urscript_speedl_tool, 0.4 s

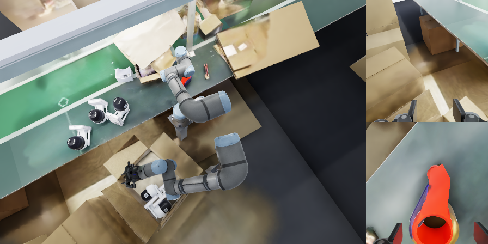R 9 1273 746, 8 100 4, -95 6 30, 88. L -362 1114 -53, -80 56 -23, -19 12 97, 49. Camera 1419, 0 96 26, 100 0 0

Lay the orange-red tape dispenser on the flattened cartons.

speedl(in_tool([0.003, 0.001, 0.001, -0.02, 0.00, 0.01]), a=5) # right
rq_move(0) # right
speedl(in_tool([0.000, 0.000, 0.000, 0.00, 0.00, 0.00]), a=5) # left
rq_move(114) # left
